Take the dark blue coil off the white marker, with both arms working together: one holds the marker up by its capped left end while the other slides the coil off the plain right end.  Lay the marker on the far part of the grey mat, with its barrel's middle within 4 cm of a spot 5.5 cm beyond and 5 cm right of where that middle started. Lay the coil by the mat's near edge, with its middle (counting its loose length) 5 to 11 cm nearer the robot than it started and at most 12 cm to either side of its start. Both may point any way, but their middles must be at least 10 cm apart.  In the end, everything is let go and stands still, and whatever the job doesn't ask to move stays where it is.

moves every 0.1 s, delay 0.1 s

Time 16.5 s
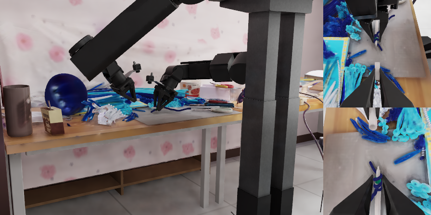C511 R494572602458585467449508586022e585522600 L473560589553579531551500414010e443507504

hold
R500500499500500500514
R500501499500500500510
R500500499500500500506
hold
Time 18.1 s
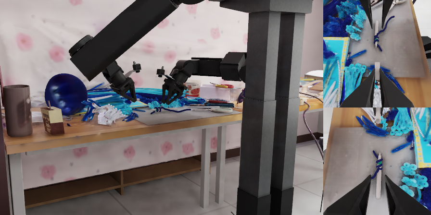C511 R503566607453583470448502586032e596523602 L473560589553579531551500414010e443507504

R512511508
R514513507
R514513508501502499500
R514511509
R512511507
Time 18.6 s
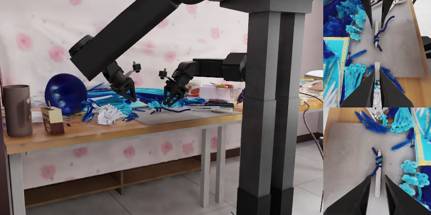C511 R505569608452583472448498585032e598523601 L473560589553579531551500414010e443507504

R510511507
R510513507
R510513506
R509510505
R509507504
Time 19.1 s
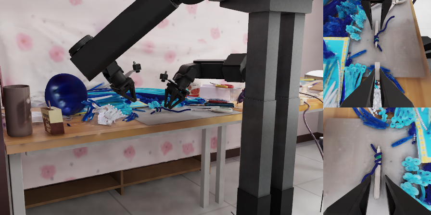C511 R505571609451583472448498586032e598524601 L473560589553579531551500414010e443507504

R508505504
R508505504
R508505503
R508505503
R507505503
R506503503
R503501503
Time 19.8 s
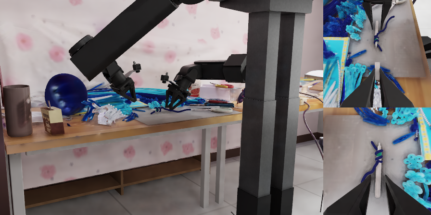C511 R507573610452583472449499586032e599524601 L473560589553579531551500414010e443507504

hold
hold
hold
R500501500500500500488
R500501500500500500488
R500501500500500500475
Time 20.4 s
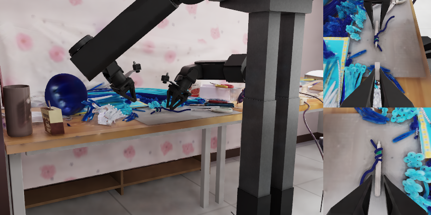C511 R507573610452583473449499586019e599524601 L473560589553579531551500414010e443507504

R500501501500500500481
R500501501500500500491
R501501501500500500491
R501501501500500500491
R501496501
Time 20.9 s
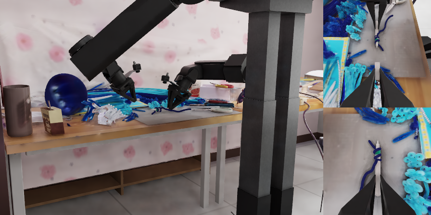C511 R507573610452583472449499586010e600524601 L473560589553579531551500414010e443507504

R501491501
R500487500506501504491 L504500502
R498484501513501508491 L508501505
R498484495515499510491 L512500506e501498506
R496485492514499511491 L515500507e501499507
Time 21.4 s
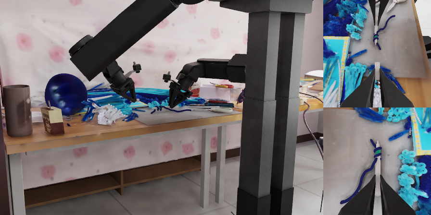C511 R508571612449584483452488587010e604525600 L473561590552580531552500414010e443507505

R496484494515499511491 L516499507
R497485495515499511491 L517499508
R498485494515499510491 L518500508
R498487492513499509491 L517500508
R497489490508498507491 L514500506
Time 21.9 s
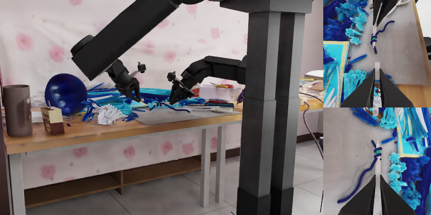C511 R508566614435575508459456580010e613530595 L478561593551580531552500414010e444507507

R497491491507498506491 L513500505
R497491495509499506491 L513500505
R499492492509498506491 L514500505
R499494491505498504491 L512500504
R499494492504498504491 L511500503
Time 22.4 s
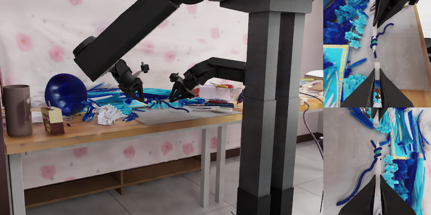C511 R508565613429569517463443573010e617531592 L481561595551580531551500414010e445508509

R497492495505499505491 L510500503
R499495493503499503491 L510500503
R499497492 L510500502
R498495494 L508500502
R497494496 L507500501
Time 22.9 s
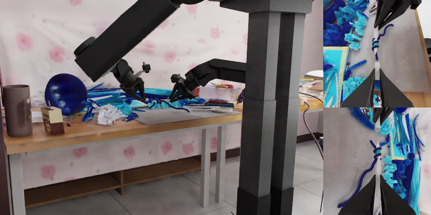C511 R508564612427566520465439571010e618532591 L481561595551580531551500414010e446508510

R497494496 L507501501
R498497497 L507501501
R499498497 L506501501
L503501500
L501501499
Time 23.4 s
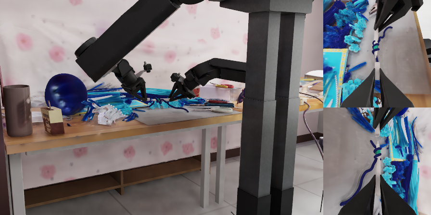C511 R507563611426564520465438570005e618531591 L483561596552579531551500414010e446508510

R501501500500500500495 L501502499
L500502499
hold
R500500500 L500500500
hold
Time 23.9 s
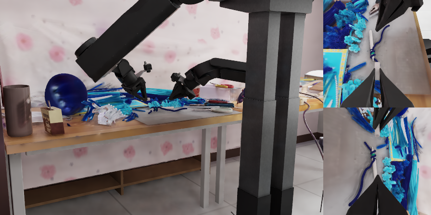C511 R507563611426564520465438570000e618531592 L483561596552579531551500414010e446508510

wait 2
R500501501498499499514 L500500501
R499501502496499497506 L500501501
R497501506492498495507 L499503501500498500491
R494501510489497493500 L497506501500496500491
R491499514488497492506 L496507500500496499491
R489499513487497492506 L497510498500496499491
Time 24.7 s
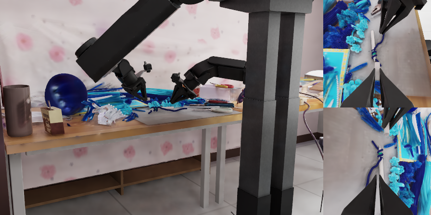C511 R509566611434575504453455576007e614528596 L483561597552579533553500415010e447509510

R487501509486496492508 L495511498499495500491
R488502508486497492506 L496510498499495500491
R489504510486497492508 L496511499500496500491
R489506508486496492506 L496512499500496500491
R489508506490498494506 L498514499499496499491
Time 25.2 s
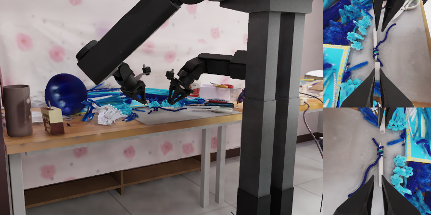C511 R507568615447583481442481579019e604522603 L482564598550578537559501419010e447511509

R490508502494499497500 L498514498
R493509497496499498500 L498514498
R494509497497499498500 L497513498
R492506496 L498512498
R491503497 L498513497
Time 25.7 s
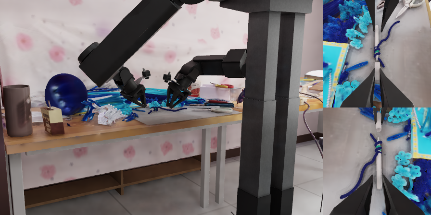C511 R507572616450583476442489581022e599519606 L482568598550578538560501420010e448512509

R491502497 L498513496
R491500497 L498510496
R491499497 L499508496
R492499496 L499506497
R492499496 L499506496
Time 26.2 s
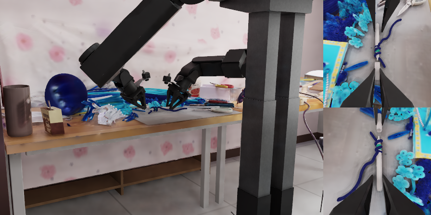C511 R507574616450583475441489580022e598518606 L482570599550578538560501420010e449513509

R492499496 L498506496
R492499496 L498506496
R493499496 L498506497
R494499496 L499503498
R494499496
R495499496
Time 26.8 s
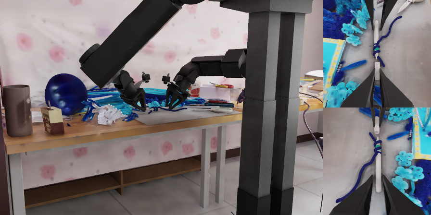C511 R505574616450583475441489580022e597518606 L482571598549578537561500420010e449513509

R498499498
hold
hold
hold
R500499500500500500478
R500499501500500500478
